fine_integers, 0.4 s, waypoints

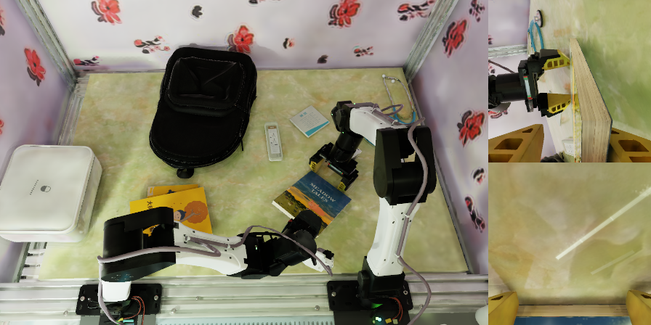R 326 -247 13, -19 19 -96, -69 -73 0, 75. L 157 -165 95, 66 -60 -46, -31 34 -89, 36. Camera -167 6 942, 51 -1 -86, -2 -100 0
32559,-24666,1305,-28010,11163,3787,7479,15712,-16465,9544,-9104,21824,-13025,3609

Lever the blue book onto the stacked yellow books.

32274,-24566,901,-28111,11090,4051,7386,15833,-16440,10038,-9371,21279,-13765,0
